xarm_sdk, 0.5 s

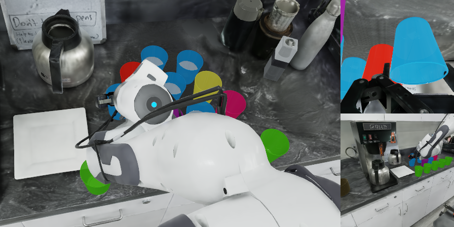R 711 44 76, 61 4 -79, -6 100 1, 77. Camera 178 164 854, 49 -26 -83, -24 -96 15
arm.set_servo_cartesian([710.6, 44.3, 75.9, 179.6, 38.0, -176.9])
arm.set_gripper_position(738)

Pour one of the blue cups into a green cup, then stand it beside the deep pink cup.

arm.set_servo_cartesian([708.4, 44.4, 75.9, 179.6, 38.1, -176.9])
arm.set_gripper_position(323)
